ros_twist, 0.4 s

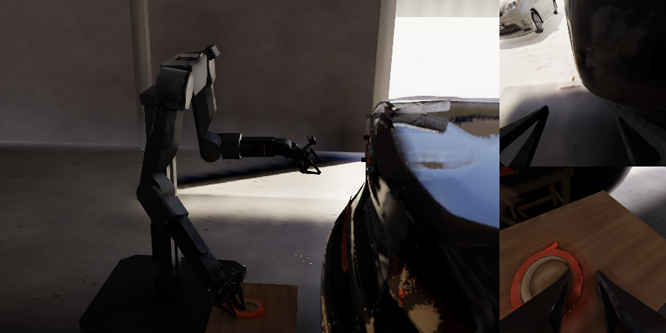R 374 -502 521, 64 -37 -67, -50 -86 0, 43. L 611 269 748, 85 8 -52, 2 -99 -13, 99. Base. Camera 606 -2052 1590, -12 93 -34, 99 12 0

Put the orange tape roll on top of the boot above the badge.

right_twist: {linear: {x: 0.011, y: 0.009, z: 0.002}, angular: {x: 0.00, y: -0.03, z: 0.03}}
right_gripper: {position: 0.000}
left_twist: {linear: {x: 0.000, y: 0.000, z: 0.000}, angular: {x: 0.00, y: 0.00, z: 0.00}}
left_gripper: {position: 0.099}
cmd_vel: {linear: {x: 0.000, y: 0.000}, angular: {z: 0.003}}
